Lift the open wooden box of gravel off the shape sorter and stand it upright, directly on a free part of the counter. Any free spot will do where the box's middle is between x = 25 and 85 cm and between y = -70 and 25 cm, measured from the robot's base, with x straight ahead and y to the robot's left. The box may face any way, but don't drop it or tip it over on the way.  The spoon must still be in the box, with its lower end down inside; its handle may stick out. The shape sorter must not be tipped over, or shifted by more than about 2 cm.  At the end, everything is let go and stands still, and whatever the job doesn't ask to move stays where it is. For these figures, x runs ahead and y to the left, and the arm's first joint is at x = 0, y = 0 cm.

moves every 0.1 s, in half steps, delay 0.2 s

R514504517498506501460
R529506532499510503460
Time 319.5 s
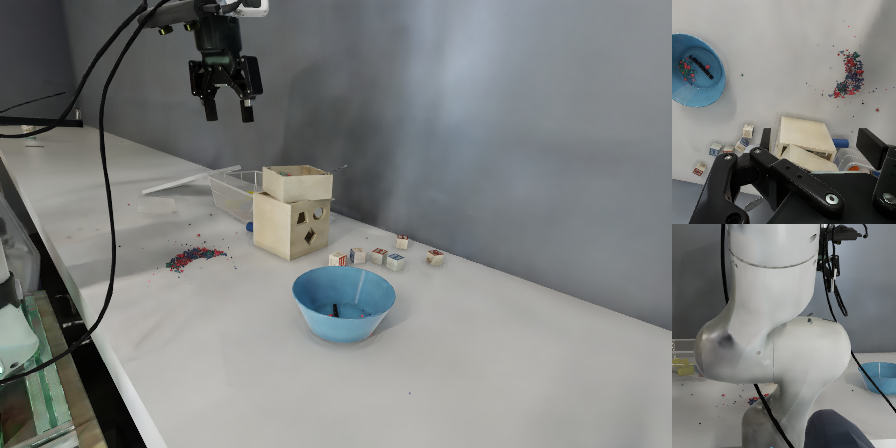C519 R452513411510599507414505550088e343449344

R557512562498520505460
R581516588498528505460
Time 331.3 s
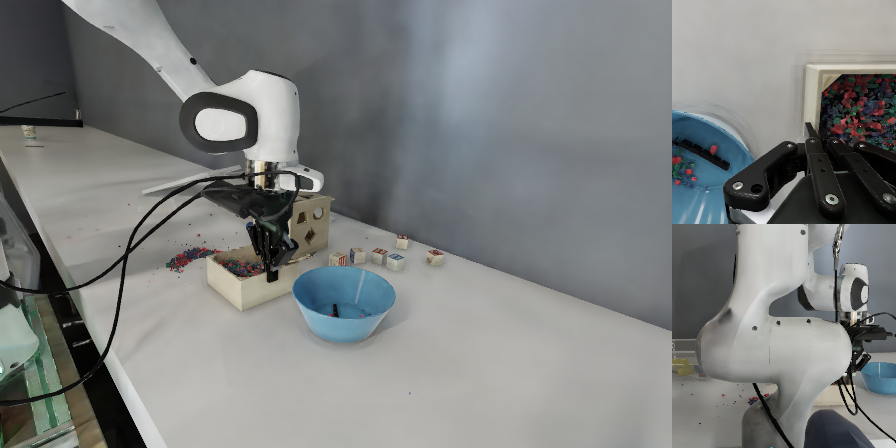C519 R474579392500600500430500572006e378447370

R502498499498500501508
R505492502
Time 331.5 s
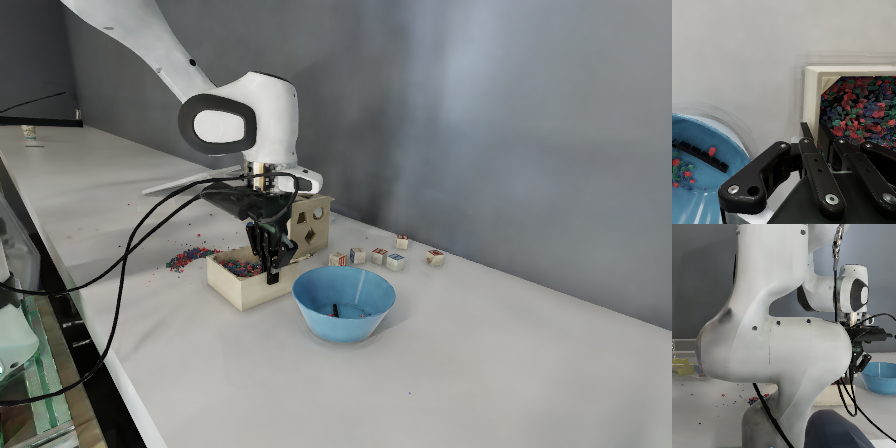C519 R473580392500600500430500572024e379447370

R507492501
R507492501
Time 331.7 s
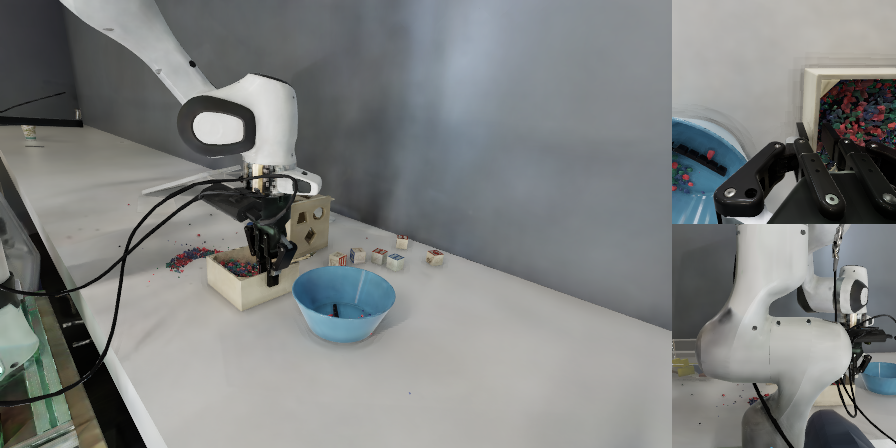C519 R473580392500600500430500572024e379447370

R505492502
R503494501
hold
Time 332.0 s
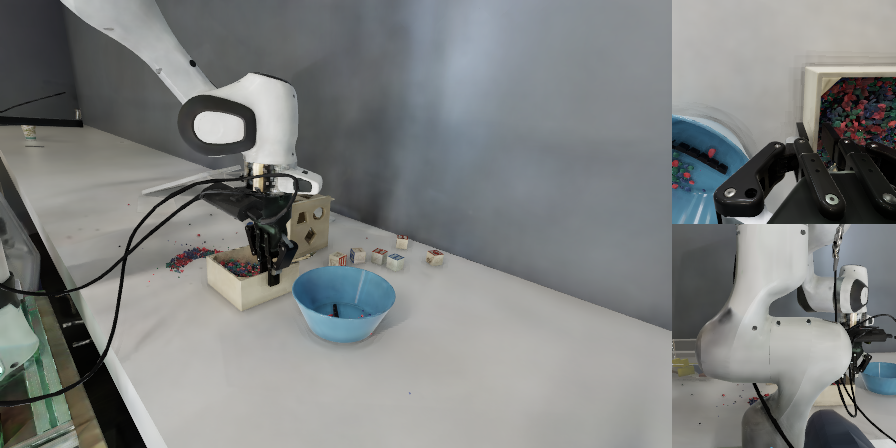C519 R474580392500600500430500572024e379447370

R498498496
R495480496
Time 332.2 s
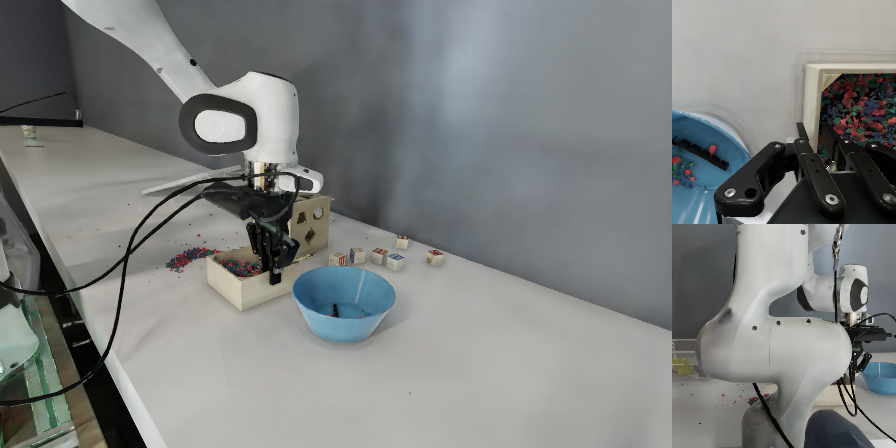C519 R474579393501600501430500571024e379447370

R498460496
R498422496
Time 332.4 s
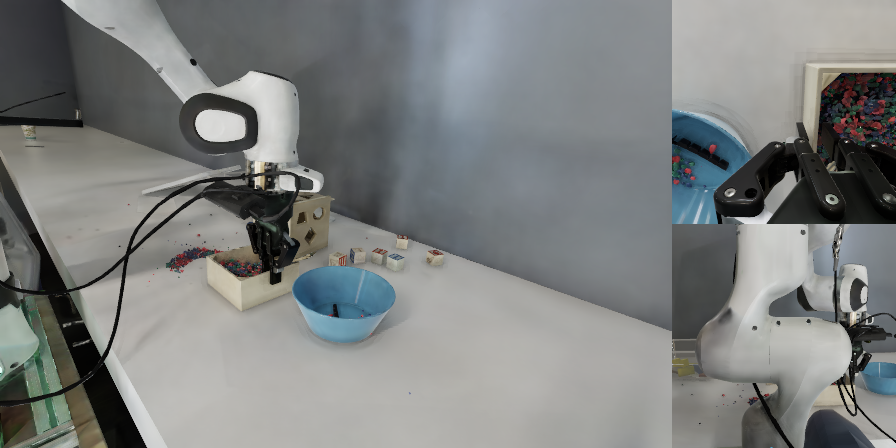C519 R474579393500600500430500571024e379447370

R498388496
R494370497501502497540
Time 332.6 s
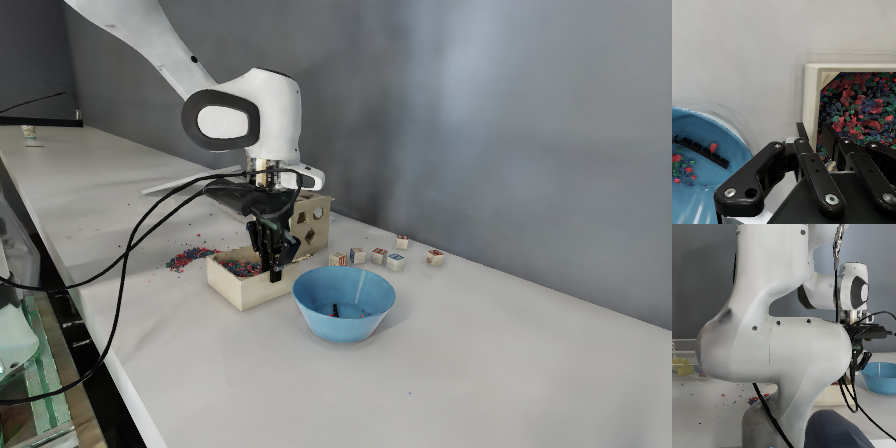C519 R474576393499600500430500571024e377447369

R491364496501502497540
R490388494501502497540
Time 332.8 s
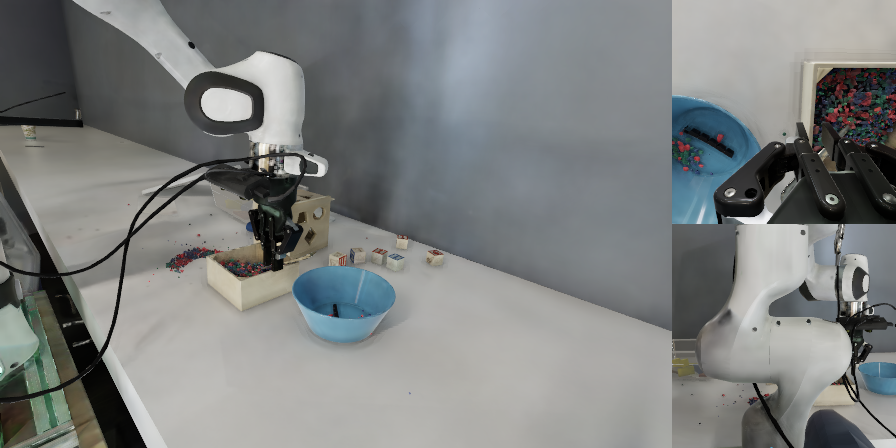C519 R475568393499600500429500571026e374446366

R489416492499502498540
R492454493499502498540
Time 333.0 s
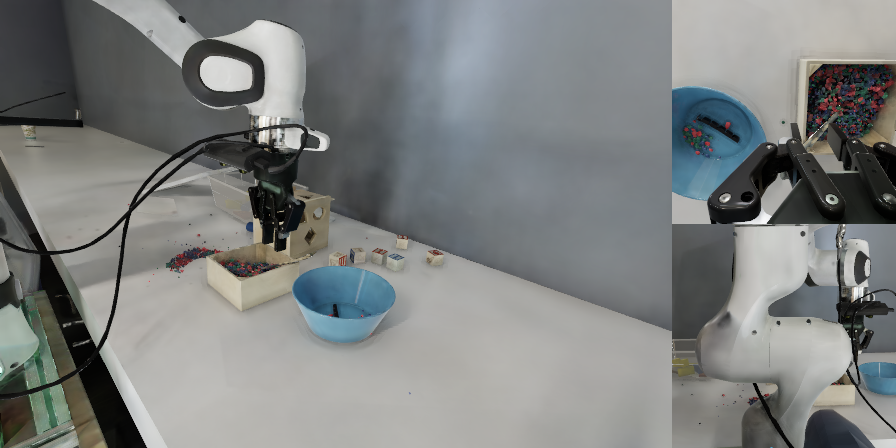C519 R475558393500600501429499571045e369445363

R492480493498502501534
R494496494498502501525
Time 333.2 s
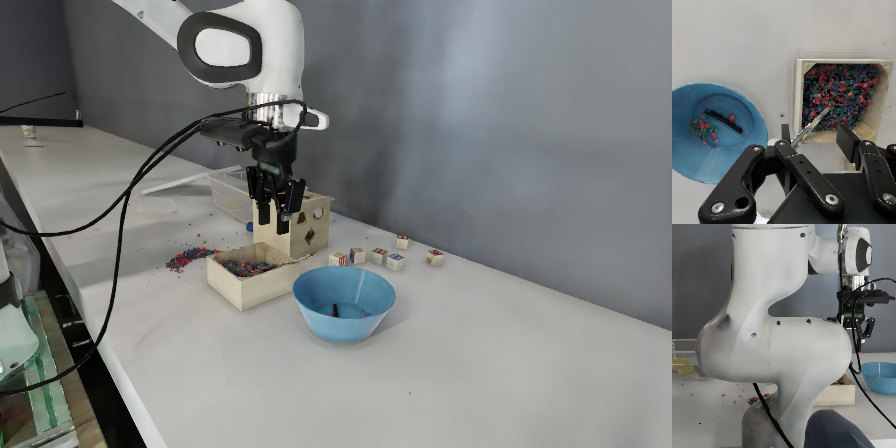C519 R475552393500600501429499571063e367445361

R494500494497502499516
R497500495497502499507
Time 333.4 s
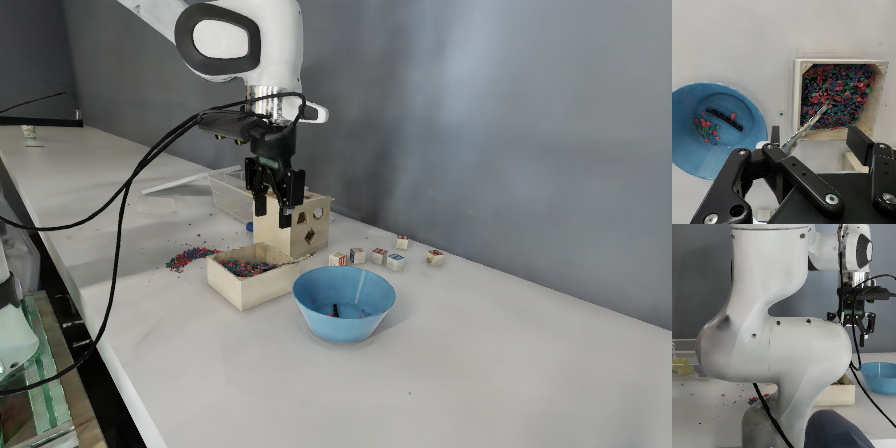C519 R474552393500600501429499571081e366445361

R497500495
R497500495
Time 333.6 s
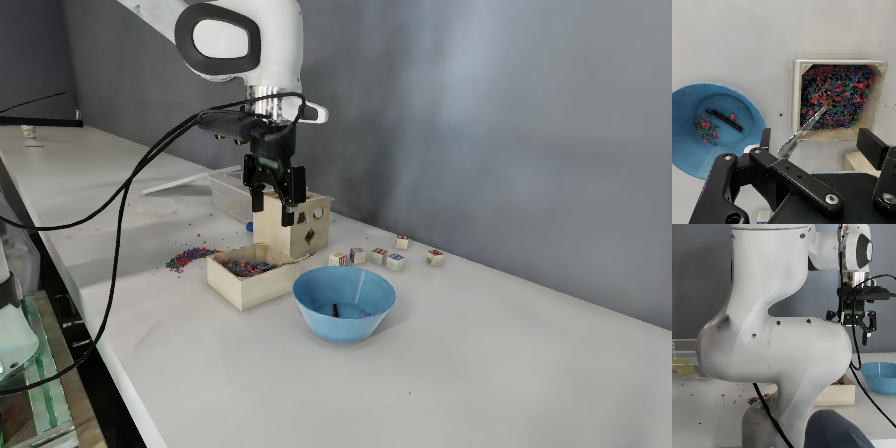C519 R474552393500600501429499571088e366445361

R495500496
R496500497
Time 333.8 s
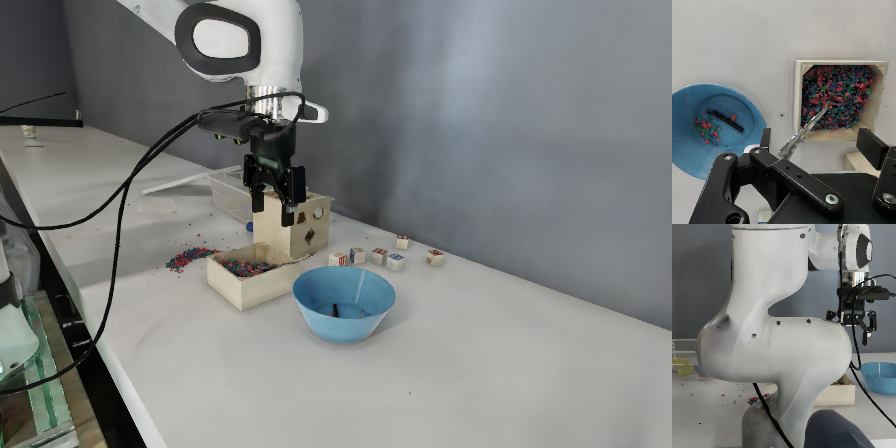C519 R474552393500600500430500571088e366445361

R496500500
hold
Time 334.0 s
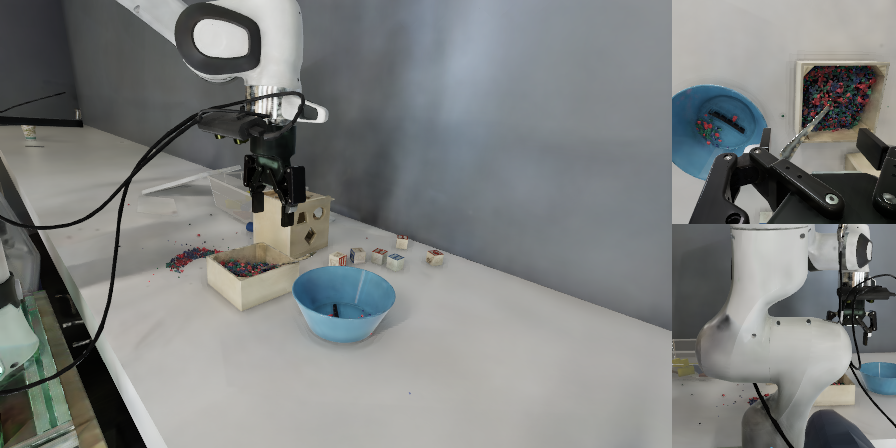C519 R474552392500600500430500571088e366445361

hold
hold
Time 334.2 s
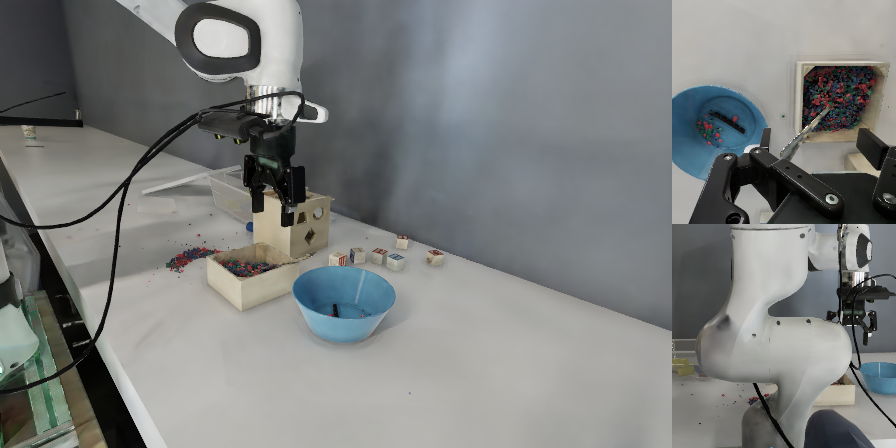C519 R474552392500600500430500571088e366445361

hold
hold
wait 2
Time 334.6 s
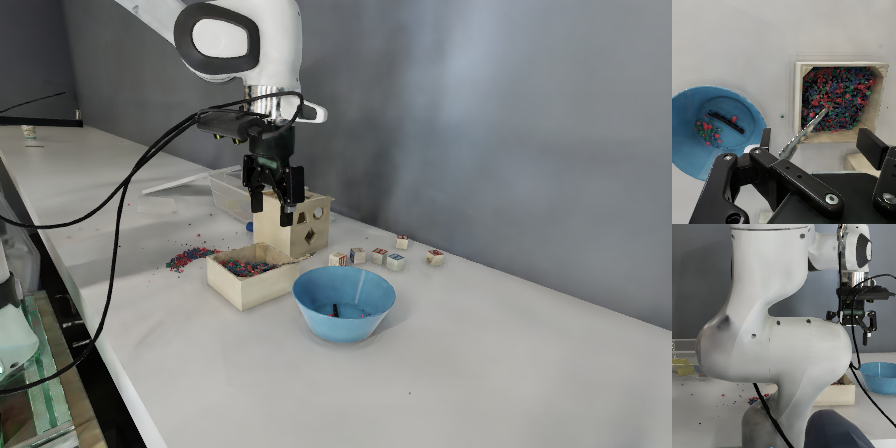C519 R474552392500600500430500571088e365445361

hold
hold
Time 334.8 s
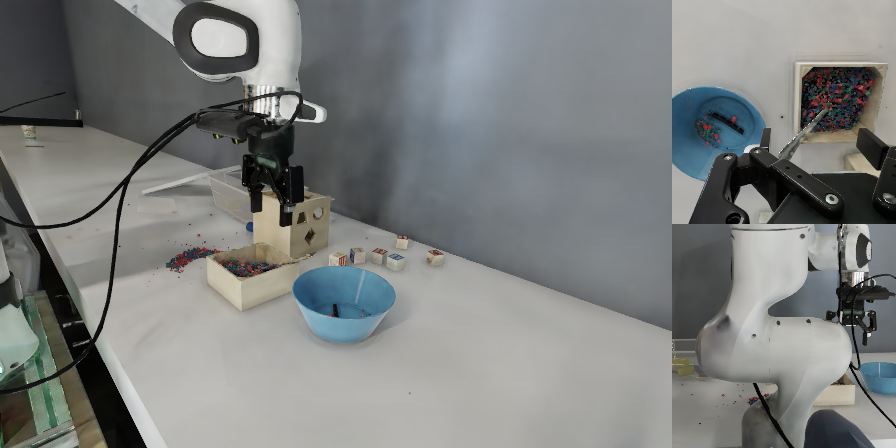C519 R473552392500600500430500571088e365445360

hold
hold
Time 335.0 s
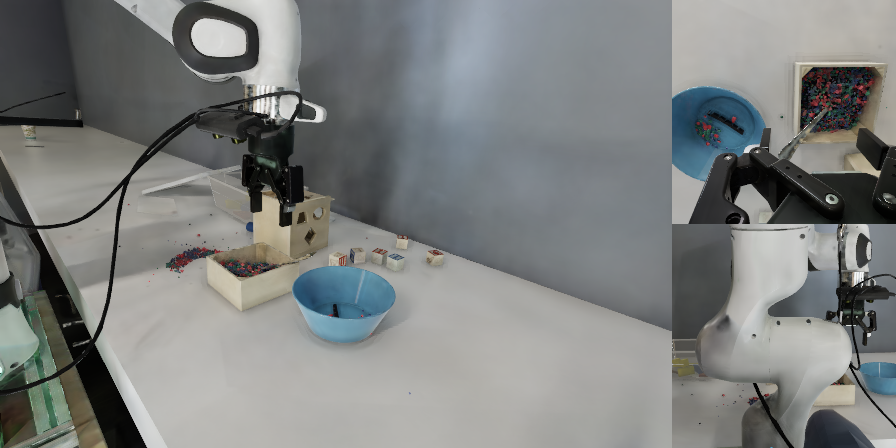C519 R473552392500600500430500571088e365445360

hold
hold
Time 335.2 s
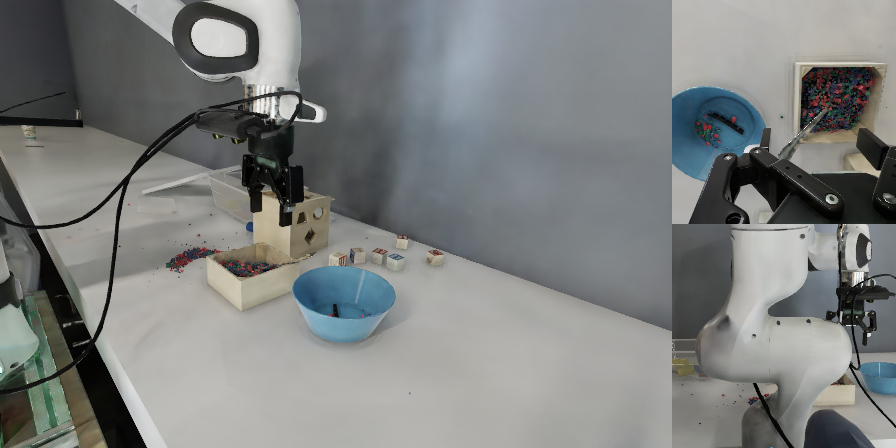C519 R473552392500600500430500571088e365445360

hold
hold
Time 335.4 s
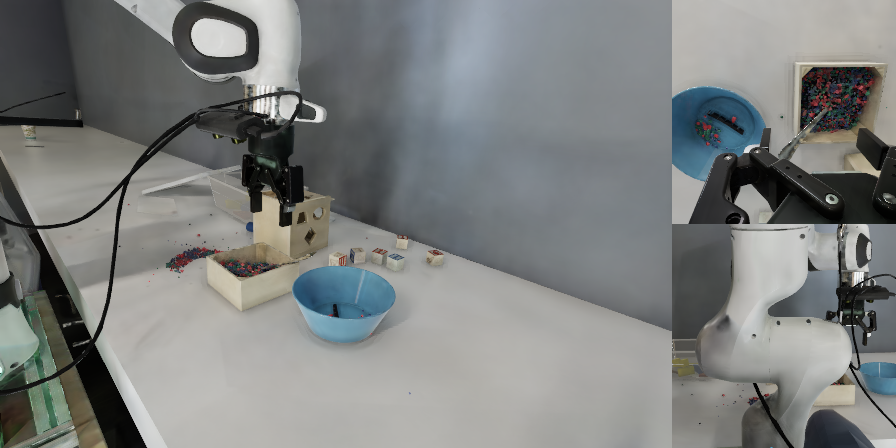C519 R473552392500600500430500571088e365445360

hold
hold
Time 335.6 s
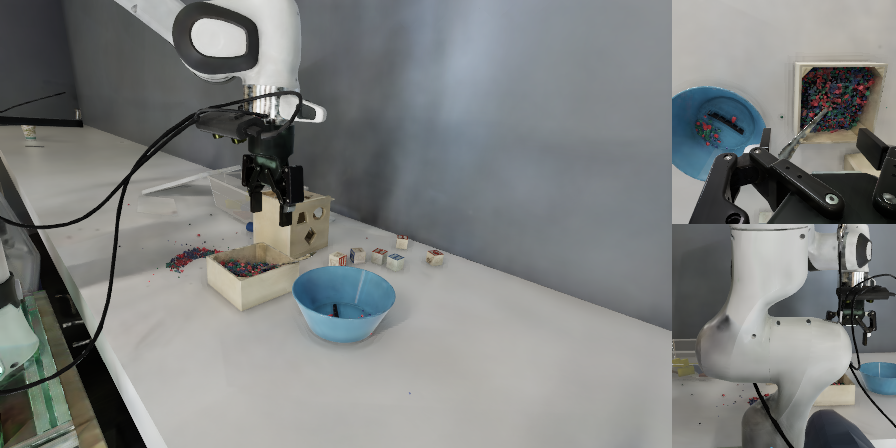C519 R473552392500600500430500571088e365445360

hold
hold
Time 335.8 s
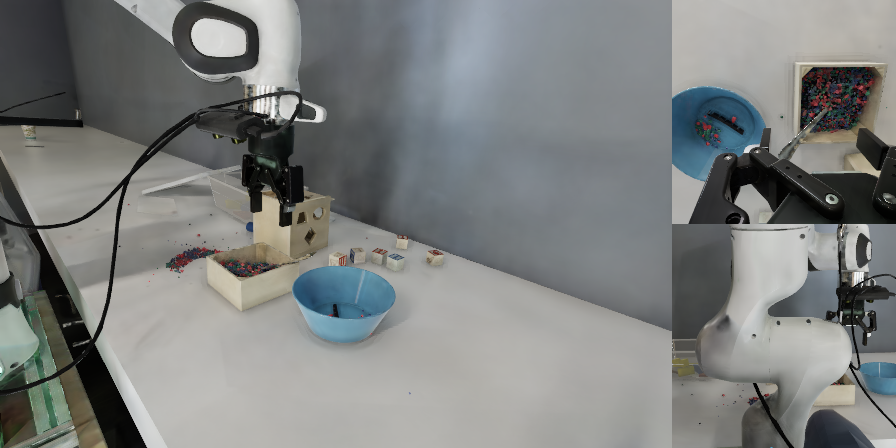C519 R473552392500600500430500571088e365445360

done
